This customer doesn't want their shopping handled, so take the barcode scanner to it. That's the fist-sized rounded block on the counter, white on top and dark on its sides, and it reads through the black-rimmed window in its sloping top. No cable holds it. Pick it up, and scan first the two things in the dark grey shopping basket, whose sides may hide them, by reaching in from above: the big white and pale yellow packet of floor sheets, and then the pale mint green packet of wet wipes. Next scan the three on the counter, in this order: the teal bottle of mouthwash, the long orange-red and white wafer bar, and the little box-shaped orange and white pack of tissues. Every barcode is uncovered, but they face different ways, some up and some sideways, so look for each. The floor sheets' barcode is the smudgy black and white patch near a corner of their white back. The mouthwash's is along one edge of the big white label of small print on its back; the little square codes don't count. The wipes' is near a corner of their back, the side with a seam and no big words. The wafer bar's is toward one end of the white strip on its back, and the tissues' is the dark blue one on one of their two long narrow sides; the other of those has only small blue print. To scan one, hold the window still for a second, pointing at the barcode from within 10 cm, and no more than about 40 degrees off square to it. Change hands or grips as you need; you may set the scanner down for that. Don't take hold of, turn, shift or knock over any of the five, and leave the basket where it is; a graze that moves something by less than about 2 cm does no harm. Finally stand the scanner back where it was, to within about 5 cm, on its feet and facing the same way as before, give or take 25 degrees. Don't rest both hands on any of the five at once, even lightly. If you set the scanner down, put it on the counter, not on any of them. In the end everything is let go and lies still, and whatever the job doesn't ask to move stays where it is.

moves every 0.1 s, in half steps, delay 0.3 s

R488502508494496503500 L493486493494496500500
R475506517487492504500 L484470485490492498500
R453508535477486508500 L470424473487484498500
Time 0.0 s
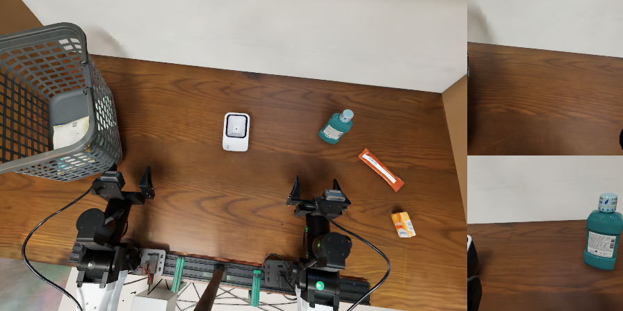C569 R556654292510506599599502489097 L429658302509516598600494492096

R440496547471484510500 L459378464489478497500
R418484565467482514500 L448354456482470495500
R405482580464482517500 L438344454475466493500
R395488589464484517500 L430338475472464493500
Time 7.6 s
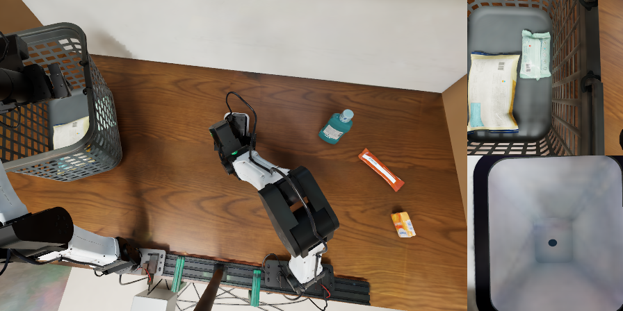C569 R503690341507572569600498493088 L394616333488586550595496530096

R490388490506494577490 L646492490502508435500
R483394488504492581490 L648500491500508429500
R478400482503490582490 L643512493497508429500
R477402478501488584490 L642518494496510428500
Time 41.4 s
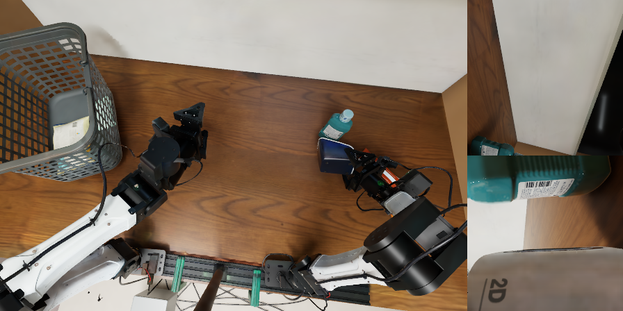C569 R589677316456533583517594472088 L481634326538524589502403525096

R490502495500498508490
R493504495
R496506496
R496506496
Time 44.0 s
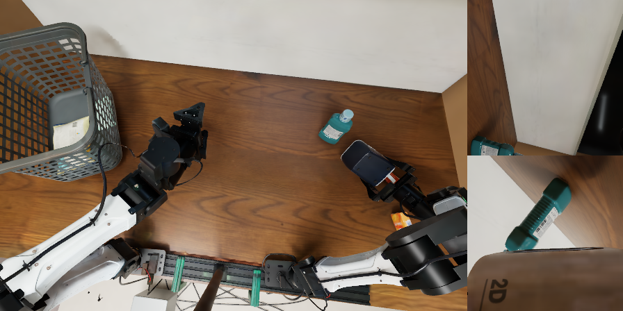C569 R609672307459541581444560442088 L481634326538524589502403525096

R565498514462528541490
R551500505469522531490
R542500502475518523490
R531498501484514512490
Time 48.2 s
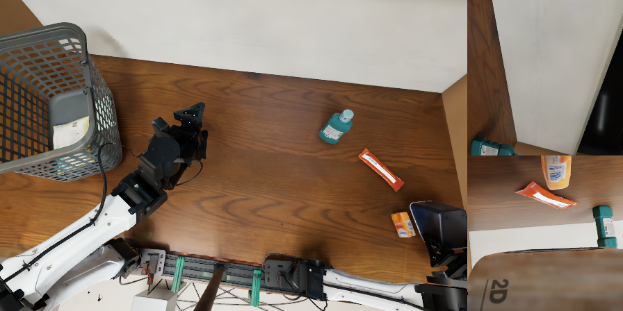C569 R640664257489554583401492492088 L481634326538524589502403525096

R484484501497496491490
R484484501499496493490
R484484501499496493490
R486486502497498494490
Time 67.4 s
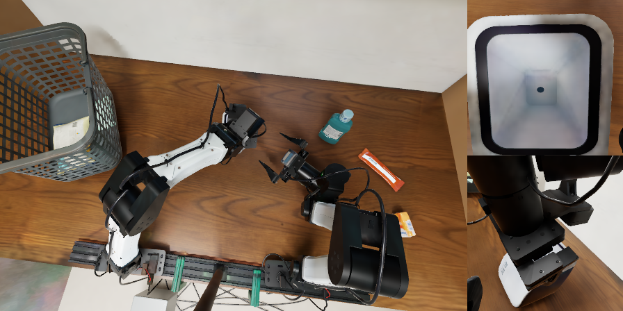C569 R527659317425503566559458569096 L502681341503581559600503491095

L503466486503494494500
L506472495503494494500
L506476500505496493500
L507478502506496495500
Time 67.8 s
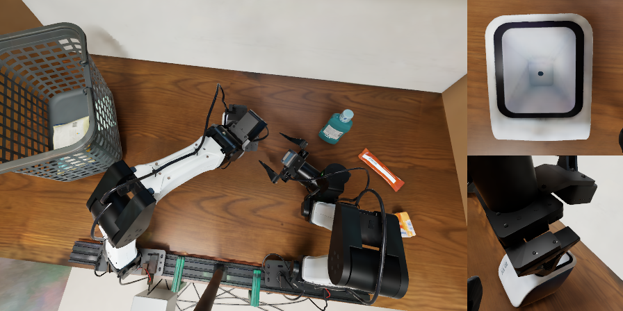C569 R527659317425503566559458569096 L502675336503581559600503491095

L507480502506496495500
L507482502504496496500
L507482502503496494500
L508482503503498494500
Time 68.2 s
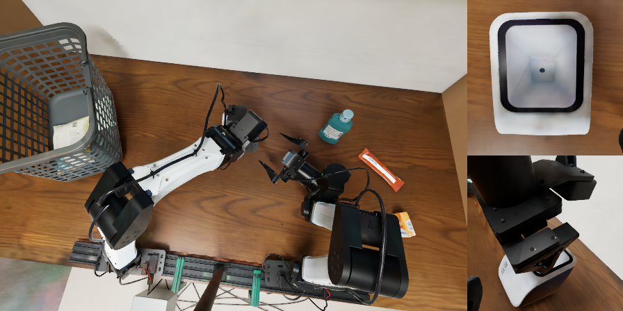C569 R527659317425503566559458569096 L501674335503581559600503492095

L507484505
L506488503
L506490503
L506490503
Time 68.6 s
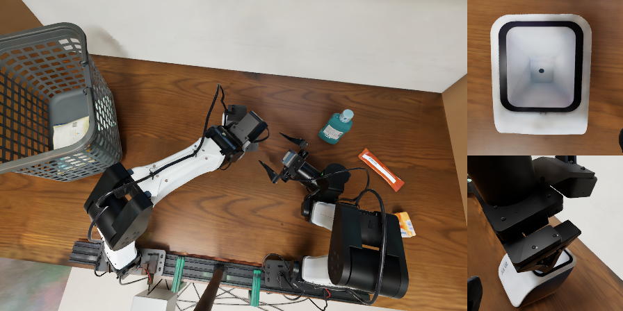C569 R527659317425503566559458569096 L502673335503580560600501493095

L504492504
L504492504
L503496503
hold
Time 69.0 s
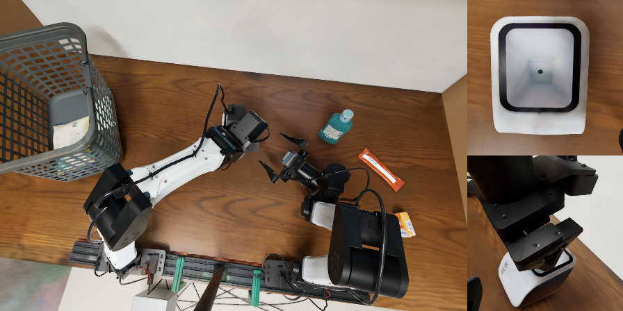C569 R527659317425503566559458569096 L502672335503580560600501493095

hold
hold
hold
hold
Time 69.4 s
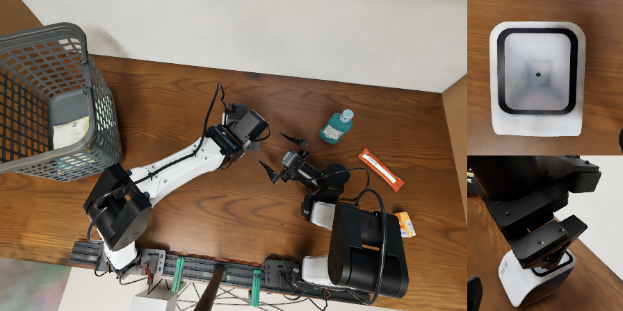C569 R527659317425503566559458569096 L502671336504580560600500493095

hold
hold
hold
hold
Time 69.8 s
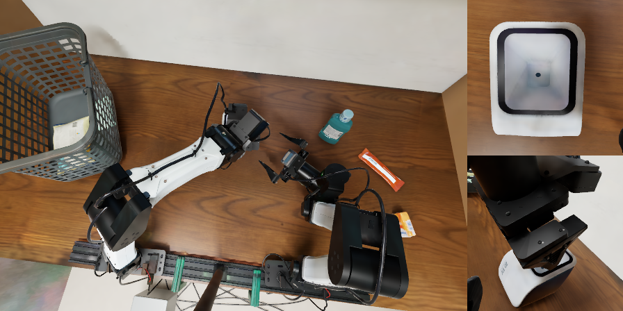C569 R527659317425503566559458569096 L502671336504580560600500493095

hold
hold
hold
hold
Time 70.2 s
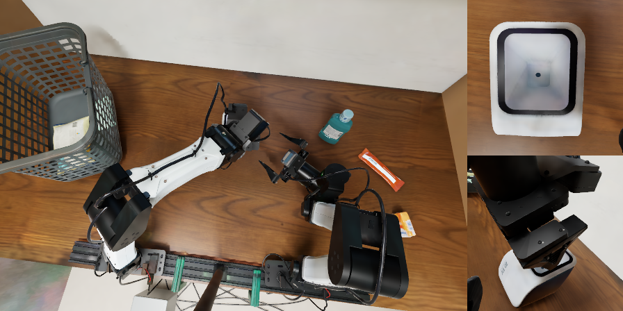C569 R528659317425503566559458569096 L502671336504580560600500493095

done
